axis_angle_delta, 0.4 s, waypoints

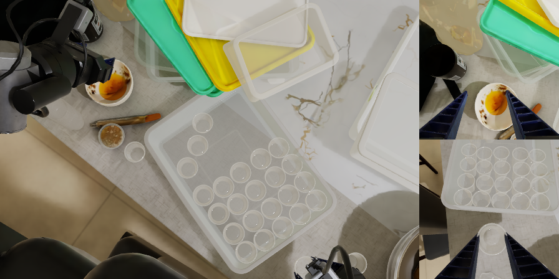R 206 -214 98, 19 59 -79, 95 -31 -1, 41. L 362 348 125, 59 3 -81, 7 -100 0, 64. Camera 200 -5 965, 14 8 -99, 51 -86 0

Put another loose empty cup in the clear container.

right position: 0.2 0.3 2.2; rotation: 0.00 -0.76 0.65 0.6; gripper: 4.0
left position: 0.0 0.0 0.0; rotation: -0.88 0.11 0.46 0.1; gripper: 6.2
